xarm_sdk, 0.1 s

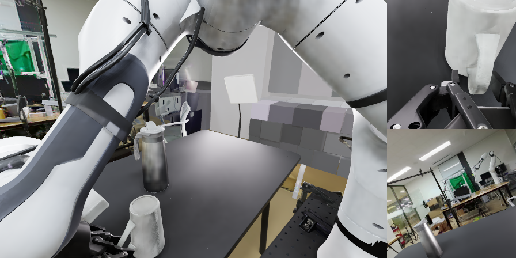R 369 331 46, 9 -70 -71, -99 -13 -1, 45. Camera 20 426 430, 71 -63 -30, -66 -75 0
arm.set_servo_cartesian([368.9, 331.3, 45.5, -179.4, -44.8, -83.2])
arm.set_gripper_position(431)

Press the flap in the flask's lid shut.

arm.set_servo_cartesian([363.5, 345.9, 78.8, -179.8, -45.0, -83.1])
arm.set_gripper_position(428)
